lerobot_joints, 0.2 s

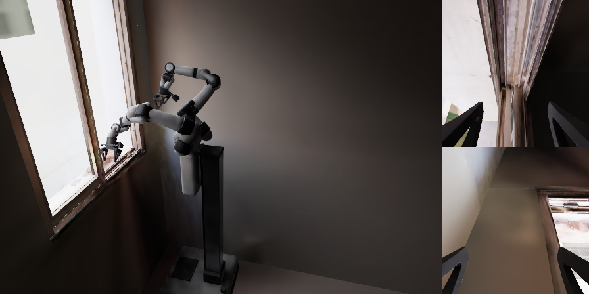R joints -45 141 8 -128 -2 -78 -34, 280 -252 342, 31 -5 -95, 1 100 -5, 89. L joints -116 16 -109 -83 30 49 -74, 436 156 127, -4 47 -88, -100 -6 1, 66. Camera -604 1511 1017, 23 -86 -45, -97 -26 0
{"right_j1.pos": -45.0, "right_j2.pos": 141.0, "right_j3.pos": 8.1, "right_j4.pos": -127.9, "right_j5.pos": -2.0, "right_j6.pos": -78.4, "right_j7.pos": -33.7, "right_grip.pos": 99, "left_j1.pos": -116.2, "left_j2.pos": 16.3, "left_j3.pos": -108.8, "left_j4.pos": -83.1, "left_j5.pos": 29.8, "left_j6.pos": 49.2, "left_j7.pos": -73.6, "left_grip.pos": 73}

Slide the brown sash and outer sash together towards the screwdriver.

{"right_j1.pos": -45.0, "right_j2.pos": 141.0, "right_j3.pos": 8.1, "right_j4.pos": -127.9, "right_j5.pos": -2.0, "right_j6.pos": -78.4, "right_j7.pos": -33.7, "right_grip.pos": 99, "left_j1.pos": -117.1, "left_j2.pos": 14.7, "left_j3.pos": -113.0, "left_j4.pos": -82.2, "left_j5.pos": 27.0, "left_j6.pos": 49.4, "left_j7.pos": -75.6, "left_grip.pos": 80}
